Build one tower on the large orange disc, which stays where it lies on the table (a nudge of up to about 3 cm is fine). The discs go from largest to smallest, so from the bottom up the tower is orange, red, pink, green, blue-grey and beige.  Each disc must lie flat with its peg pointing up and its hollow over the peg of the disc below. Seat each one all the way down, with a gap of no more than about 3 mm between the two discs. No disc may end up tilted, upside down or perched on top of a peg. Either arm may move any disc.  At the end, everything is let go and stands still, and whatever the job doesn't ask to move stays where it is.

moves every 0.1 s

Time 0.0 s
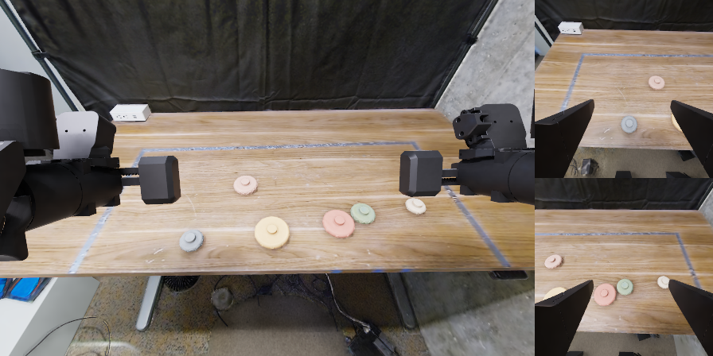C546 R565571322496563577600501504087 L443570318500563577600498502087

R497506505499499500500
R490525517495497500500
R480548529490495499500
R471571534486492498500
R465585532484491497500
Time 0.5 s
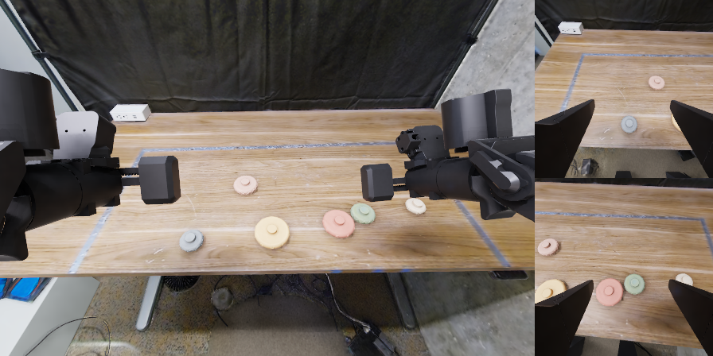C546 R556593333491574566599501511087 L443570318500563577600498502086

R464592523483491497500
R466586513485492497500
R473571505488493497500
R483545500493495498500
R494518499497498499500
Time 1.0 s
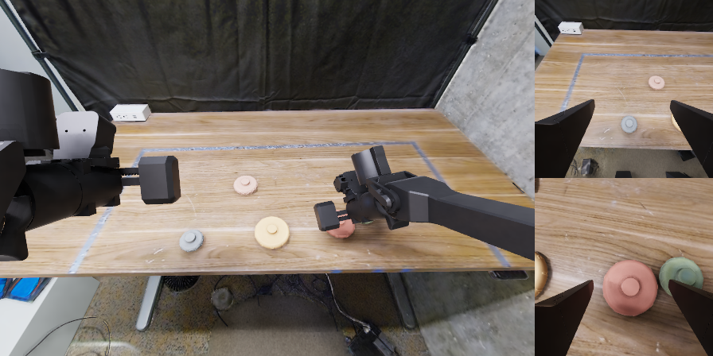C546 R543627336488587548597501523087 L443570318500563577600498502086

R499503501
hold
hold
hold
hold
R501506500500500500460
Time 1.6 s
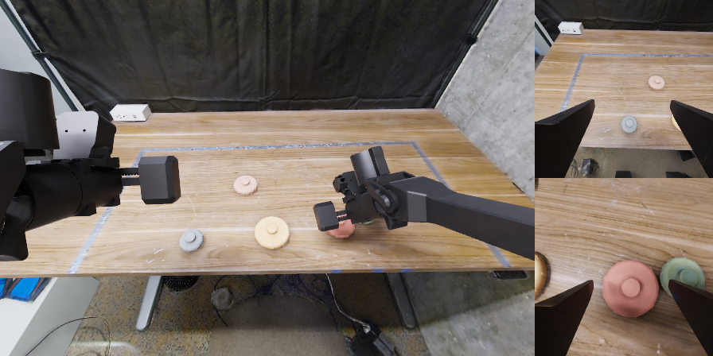C546 R543627337488587548597501523079 L443570318500563577600498502086

R501512500500500500460
R501510500500500500472
R501508500500500500494
R500508500500500500509
R501510499500500500493
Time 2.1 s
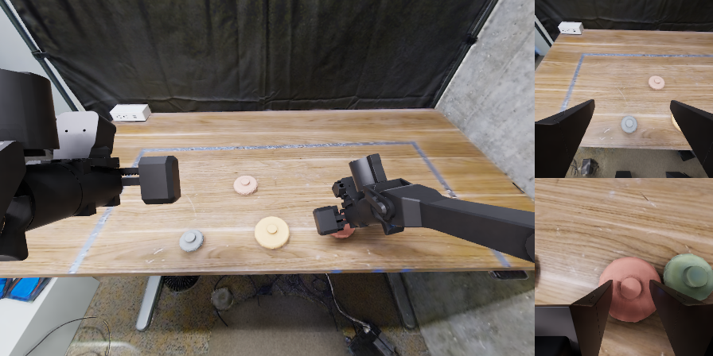C546 R544632336488587548597501522042 L443570318500563577600498502086

R501508500
R500505500500500500469
R500503500500500500473
R500502499500500500485
R500502499499500499488
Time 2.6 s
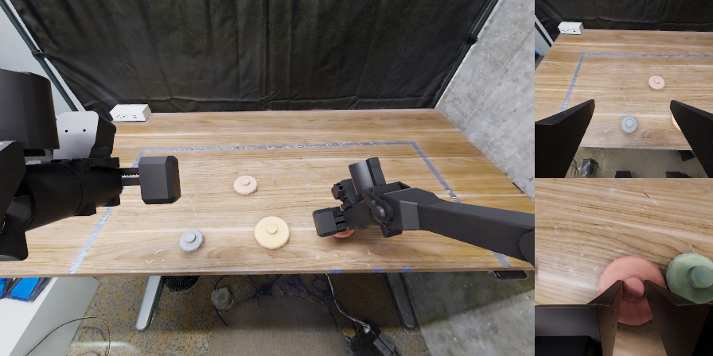C546 R543633337488586549597501523022 L443570318500563577600498502086

R500497499499500499488
R501493499500500500488
R501486499
R501477499
R497477500
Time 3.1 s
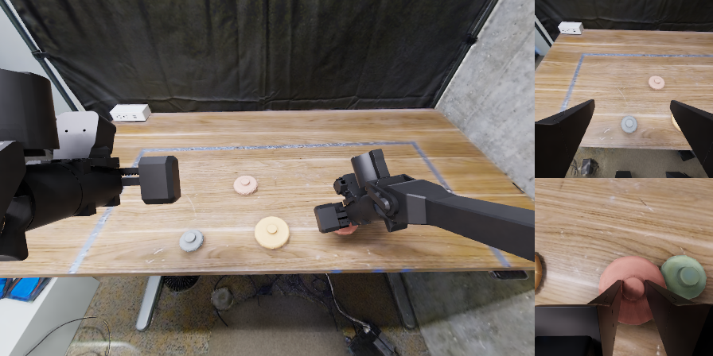C546 R544628336488587548597500523022 L443570318500563577600498502086

R493482499
R494491499
R498497500
hold
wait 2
R482499499500494500490
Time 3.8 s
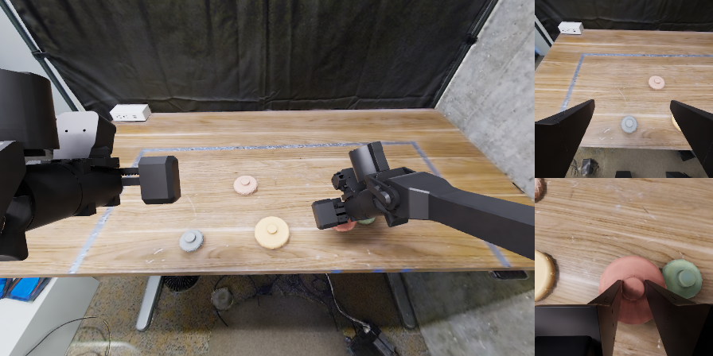C546 R541624336488587548597500524022 L443570318500563577600498502086

R441498494500482500490
R409497486500473500490
R420498483500476500490
R462500490500488500490
R493500498
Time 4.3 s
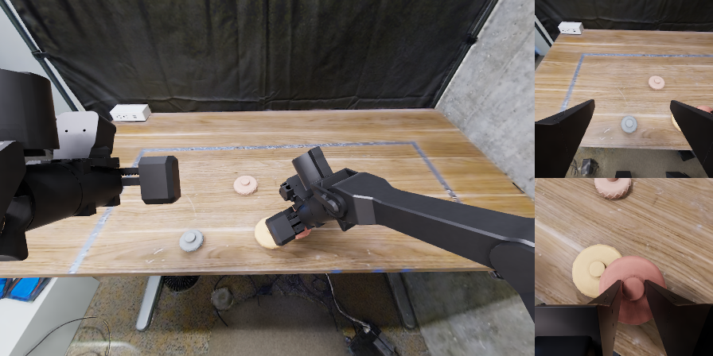C546 R512624331474587542586501552022 L443570318500563577600498502086

R502500501
hold
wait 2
R484500500500498500490
R453500496500493500490
R444500494500491500490
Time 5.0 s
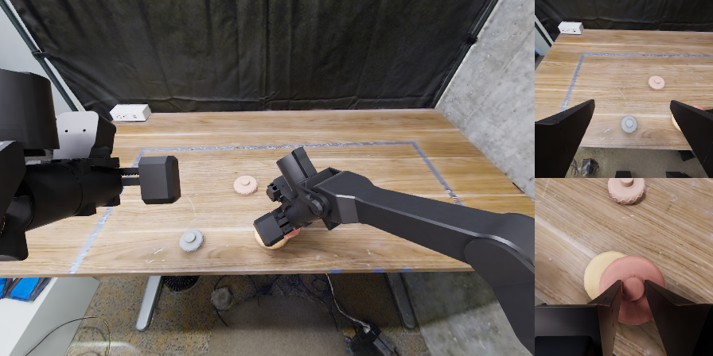C546 R502624330472587541582500557022 L443570318500563577600498502086

R468500496500495500490
R493501499
hold
hold
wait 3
R500504501
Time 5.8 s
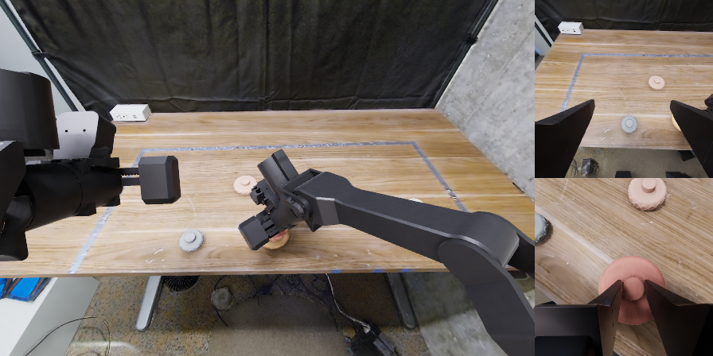C546 R497625330471587540581500559022 L443570318500563577600498502086

R500507500
R500506500
R500506500
R499506501
R500507500
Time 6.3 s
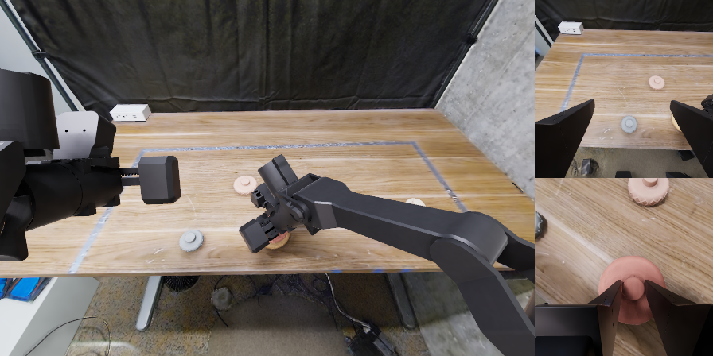C546 R497628330471587540581500559022 L443570318500563577600498502086

R500506500
R500504500
R500503500
R500502500
hold
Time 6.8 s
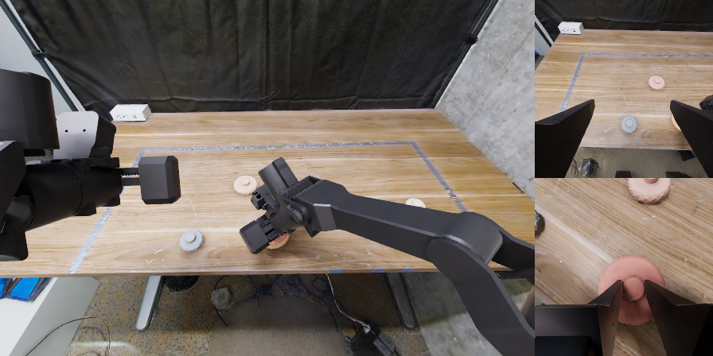C546 R497629330471587540581500559022 L443570318500563577600498502086

R499501500500500500522
R500500500500500500522
R500500500500500500517
R500499500
R500495499
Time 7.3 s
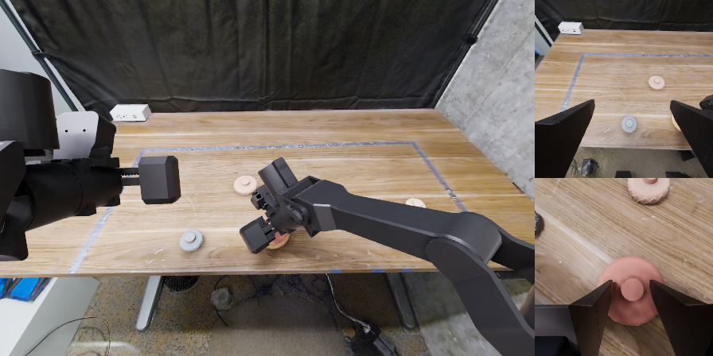C546 R497629330471587540581500559042 L443570318500563577600498502086

R500491499
R500487500
R500483500
R500488500
R500495500
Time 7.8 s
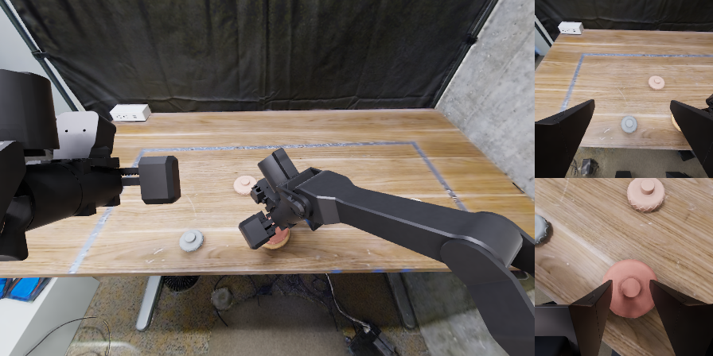C546 R497624330471587540581500559042 L443570318500563577600498502086

hold
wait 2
R508500505500502500500
R532502517500509500500
R562506529500516500500
R588507534500522500500
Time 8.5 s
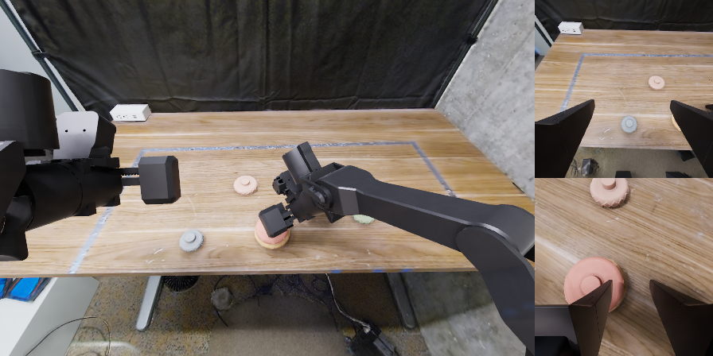C546 R514625338477587544589500546042 L443570318500563577600498502086

R603509531500526500500
R607509521500527500500
R600508511500525500500
R581506502500520500500
R550503499500512500500
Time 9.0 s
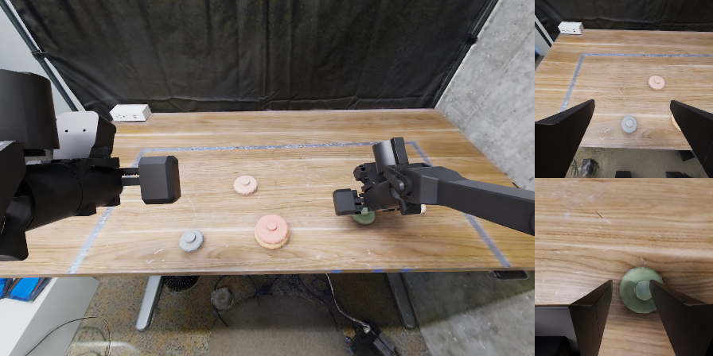C546 R560629345496587549600500507042 L443570318500563577600498502086

R520501499500505500500
R503500500
hold
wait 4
L501500502
L503502509499501500500
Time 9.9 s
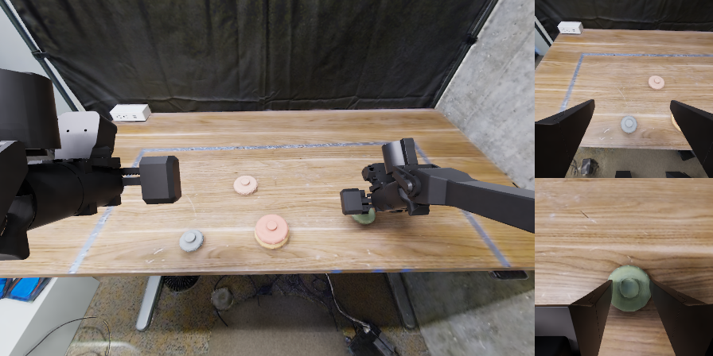C546 R563629345498587549600500504042 L443570318500564577600497502086

L505503519497502500500
L509507529496503500500
L512511537495504500500
L517516543494505501500
L520522549493505501500
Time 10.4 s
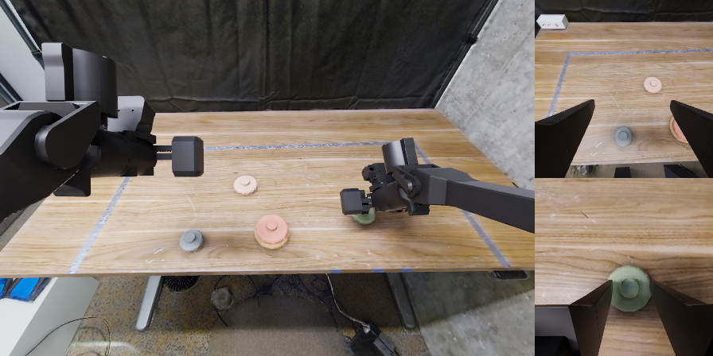C546 R563629345498587549600500504042 L449576335505570571600497496086

L524529551493505501500
L526536552493506501500
L529543551492506501500
L531547547492506501500
L532551542493506502500
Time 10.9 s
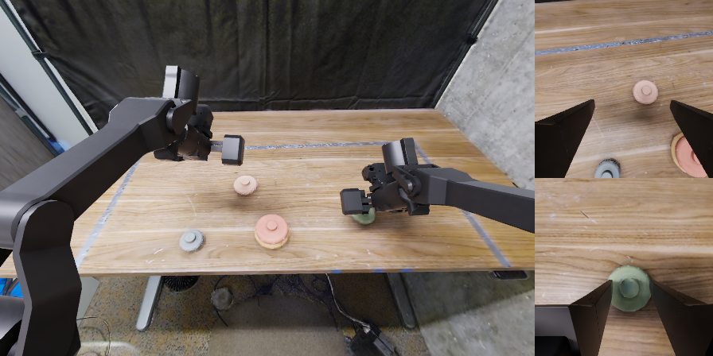C546 R563629345498587549600500504042 L463597360510580560599498486086

L531553536493505502500
L529551530494505501500
L526548524495504501500
L522541517496504501500
L516531512497503501500
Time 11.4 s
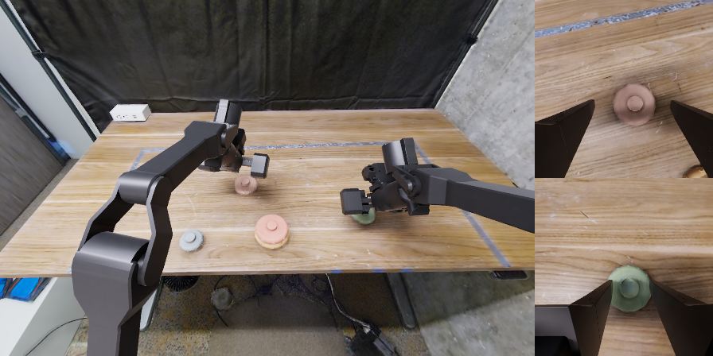C546 R563629345498587549600500504042 L476622372512585551598498479086

L509518507
L503505503
hold
hold
hold
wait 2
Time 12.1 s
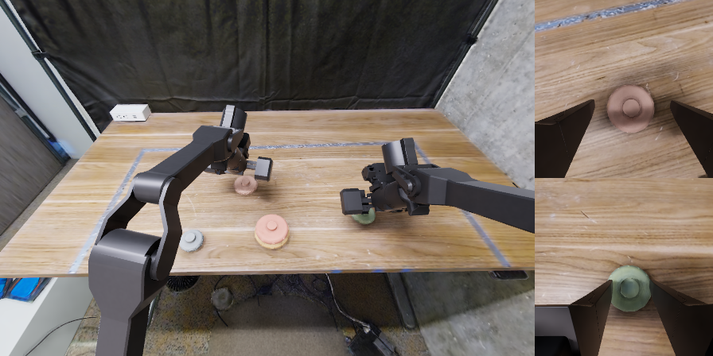C546 R563629345498587549600500504042 L478625373513586550598498478086

L500506500499500500460
L501512500499500500460
L500513500500500500471
L502513500500500500493
L501513500500500500510
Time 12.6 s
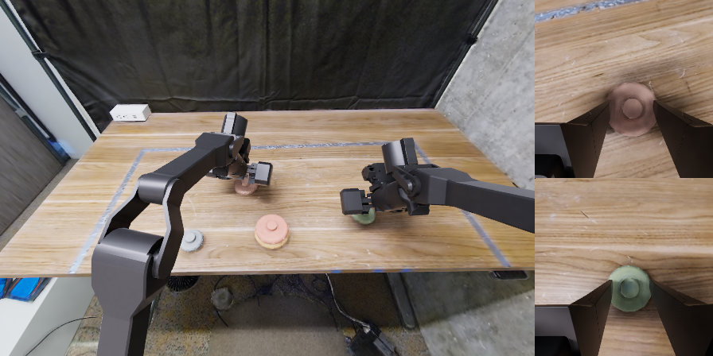C546 R563629345498587549600500504042 L478630373513586549598498478044

L500510500
L500508500
L500506500
L500505500500500500468
L501503500500500500468
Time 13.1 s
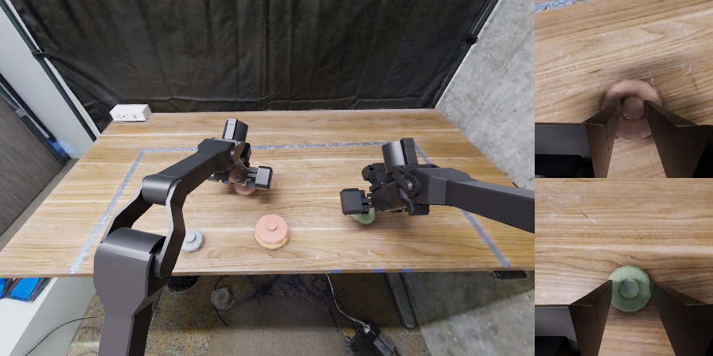C546 R563629345498587549600500504042 L478633373513586549598498478026

L500501500500500500481
L501501500500500500488
L500497500500500500488
L500493500500500500488
L500484500
L500476499
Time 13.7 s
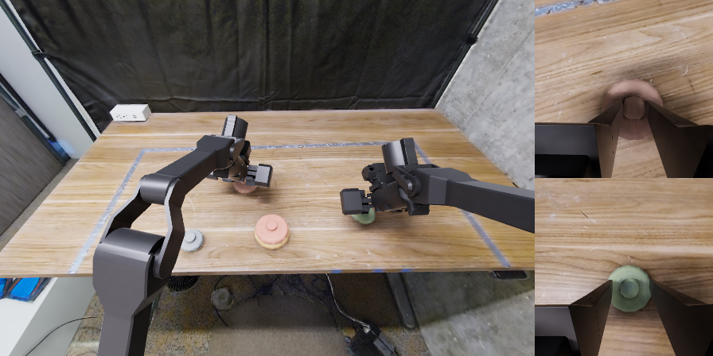C546 R563629345498587549600500504042 L478630373513586549598498478023

L500477496
L501481493
L502490495
L501496498
hold
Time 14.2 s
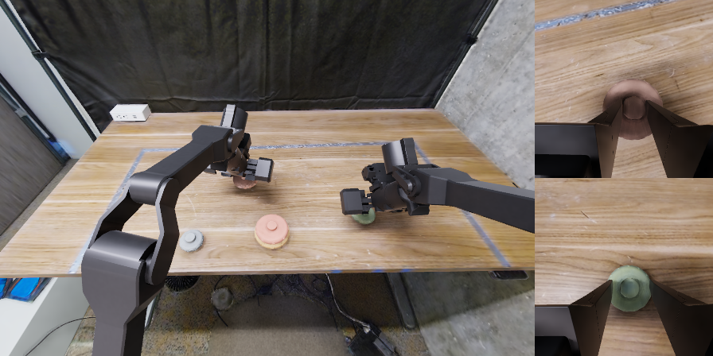C546 R563629345498587549600500504042 L478624371513586549597499477023

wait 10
L500499498
L502497492500501500490
L506495483500503500490
L508494474499504500490
L510494467499505501490
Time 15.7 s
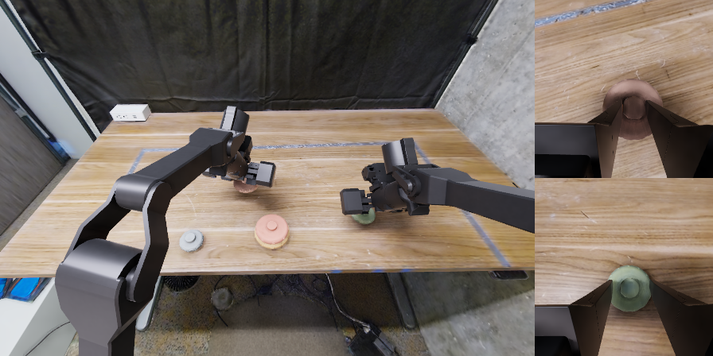C546 R563629345498587549600500504042 L480621363514586549597499475023

L508495461500505501490
L508496456500506500490
L506499454499506500490
L504500455500505500490
L502503457500505500490
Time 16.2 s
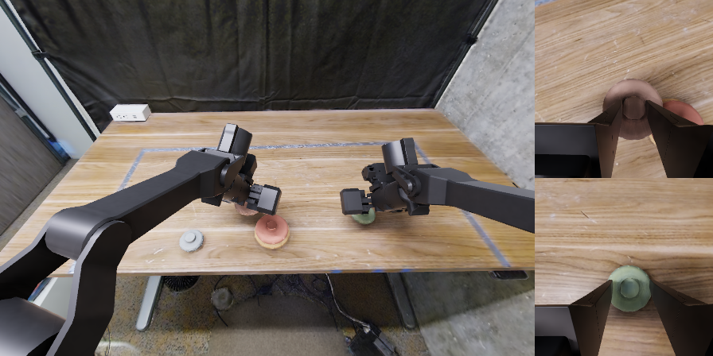C546 R563629345498587549600500504042 L483619342518586548594499466023

L502504463500504500490
L501503471499504500490
L500503482
L500502493
L500501498
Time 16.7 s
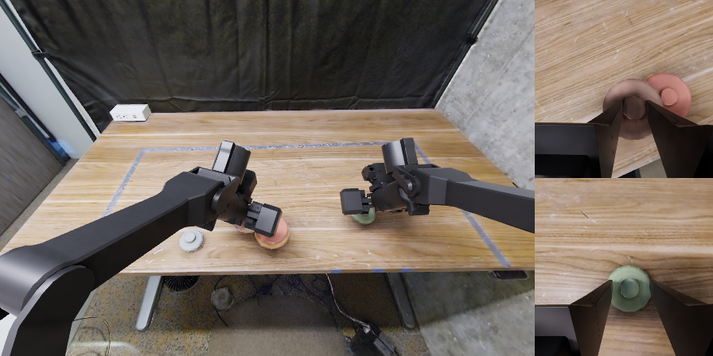C546 R563629345498587549600500504042 L483619332520586546593499462023

hold
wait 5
L516501499500503500490
L544501496500508500490
L553500494501509500490
L530500496500505500490
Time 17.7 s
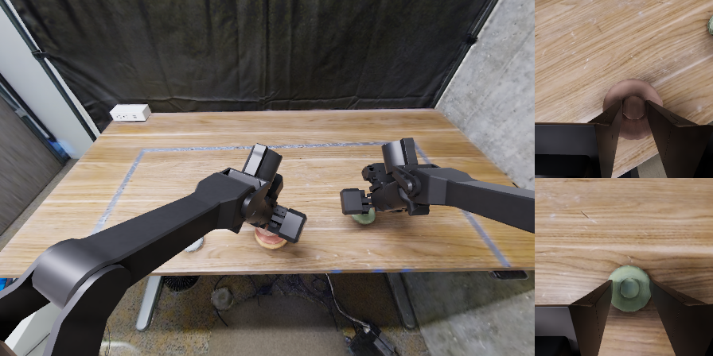C546 R563629345498587549600500504042 L498620330525586544588499453023

L506501499
hold
hold
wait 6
L500503500
L501507500
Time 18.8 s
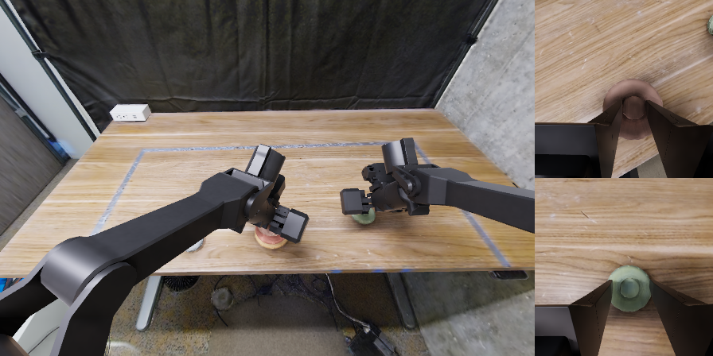C546 R563629345498587549600500504042 L498621330524586544589499454023

L500509500
L500509500
L500507500
L500506500
L500504500
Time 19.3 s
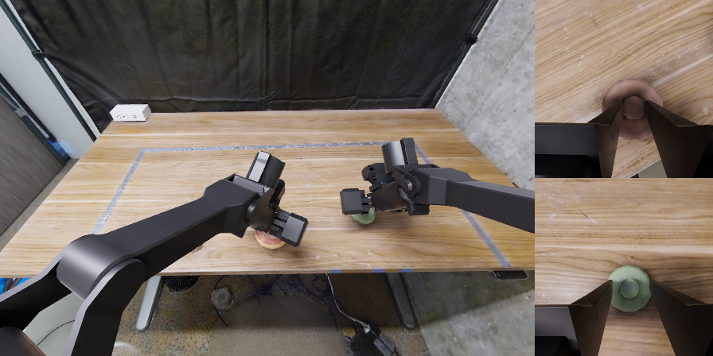C546 R563629345498587549600500504042 L498624330524586544589499454023

L500503500
hold
hold
L500501500500500500521
L500501499500500500521
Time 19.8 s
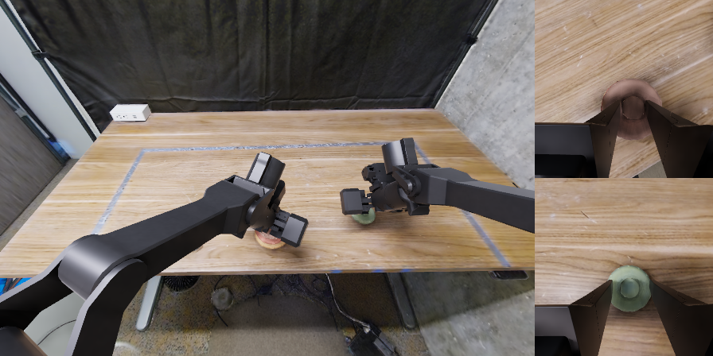C546 R563629345498587549600500504042 L499624330525586544588499453036

L500500500500500500517
L499499500
L500495499
L501491500
L500484500
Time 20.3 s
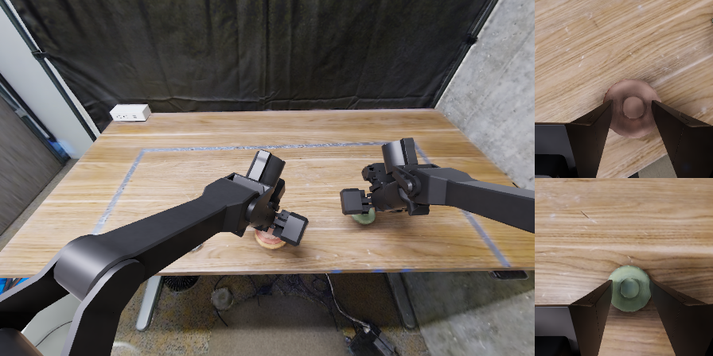C546 R563629345498587549600500504042 L498622330524586544589499454044

L500479500
L500485500
L500494500
hold
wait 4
L487502502500497500500
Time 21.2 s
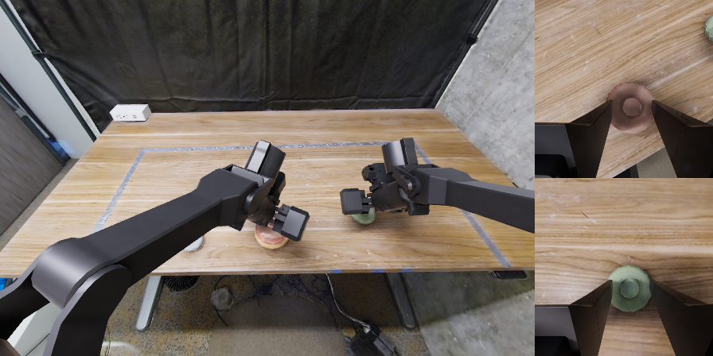C546 R563629345498587549600500504042 L498618330524586544589499454044

L456509506500489500500
L418517506500479500500
L395523498500473500500
L393524486500473500500
L410522478499476500500
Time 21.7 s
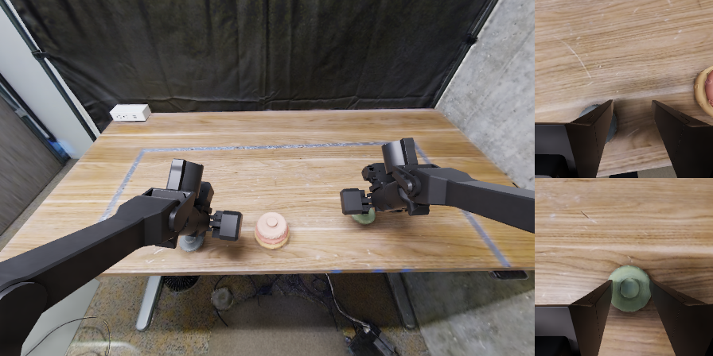C546 R563629345498587549600500504042 L455627328506586550599499490044

L443514482500484500500
L478506491500494500500
L496501499
hold
hold
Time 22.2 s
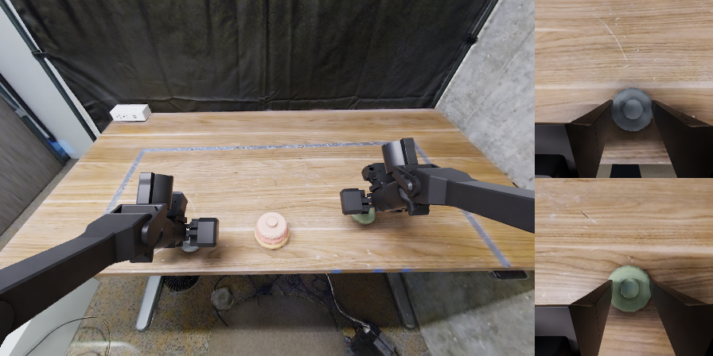C546 R563629345498587549600500504042 L445629325501586551600499500044

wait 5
R500506499
R499511500
R499512499
R499508499
R500506500
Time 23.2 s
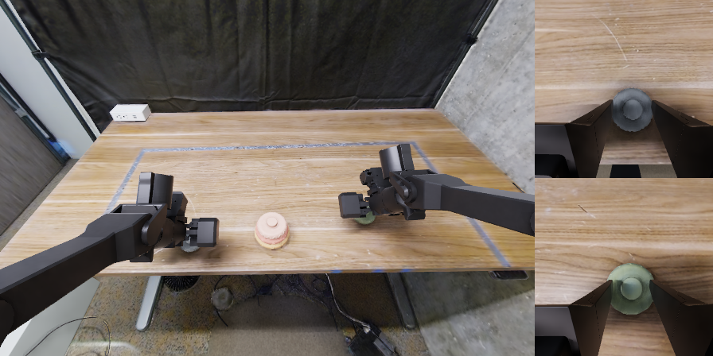C546 R563632345498587550600500505042 L445629325501586551600499500044

R500505500500500500467
R500503499500500500467
R500501500500500500481
R500502499500500500489
R500498499500500500489
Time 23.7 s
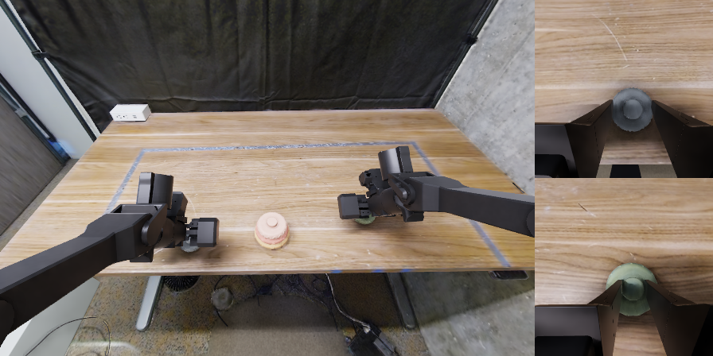C546 R562633345497586550600500505022 L445629325501586551600499500044

R500493499499500500489
R500484499
R500476500
R497477500
R494483498
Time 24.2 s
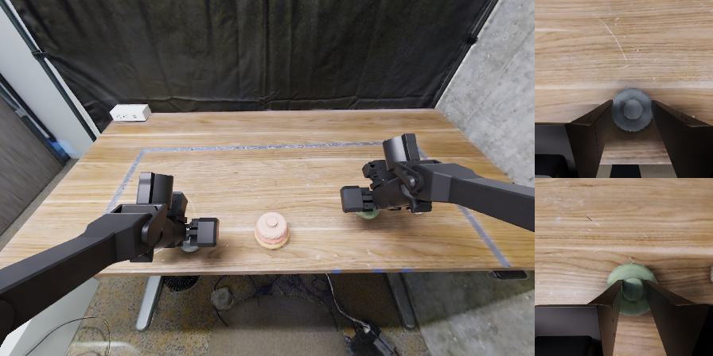C546 R562625344498587549600500505022 L445629325501586551600499500044

R495491499
R499497500
hold
hold
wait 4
R491498501501497500490
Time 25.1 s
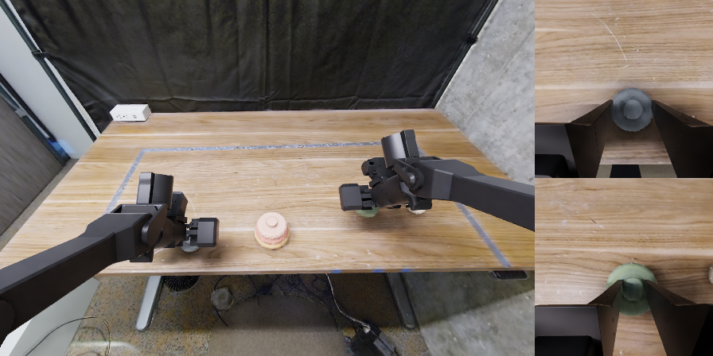C546 R561624344497587549600500505022 L445629325501586551600499500044

R467495501501491500490
R436492499500484500490
R411489494500478500490
R398487484500474500490
R396487474500473500490
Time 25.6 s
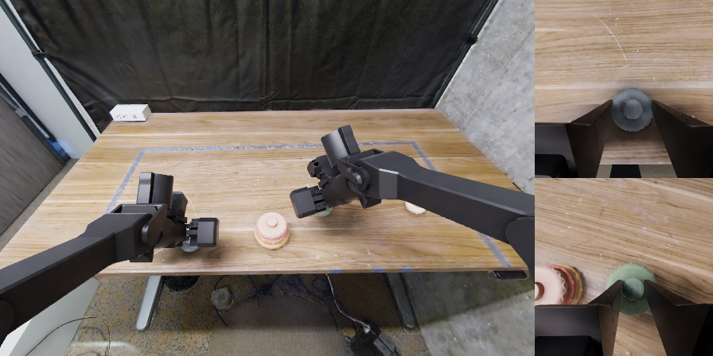C546 R523619340481587546593500537022 L445629325501586551600499500044

R405487467500475500490
R426490467500480500490
R455493477500488500490
R482497491500495500490
R497500498
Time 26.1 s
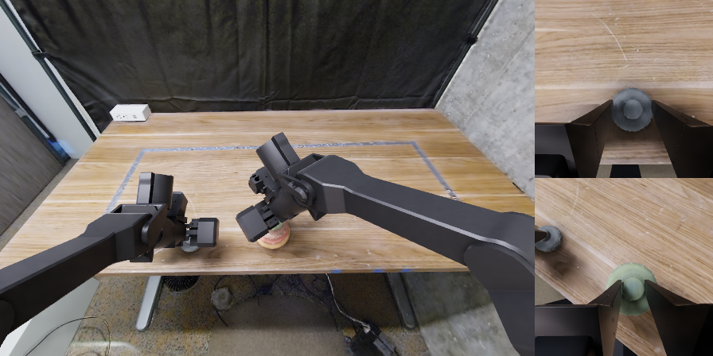C546 R497615330470587540581500559022 L445629325501586551600499500044

hold
hold
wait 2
R501505500
R500508501
R499509500
